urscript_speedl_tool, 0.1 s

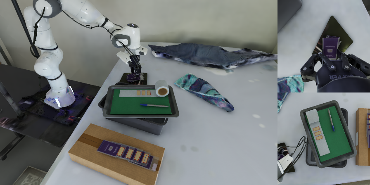R -25 645 990, 1 100 0, -52 1 86, 56. Camera 714, 0 64 77, 100 0 0

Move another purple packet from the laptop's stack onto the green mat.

speedl(in_tool([0.089, -0.125, -0.171, 0.01, 0.01, 0.21]), a=5)
rq_move(138)
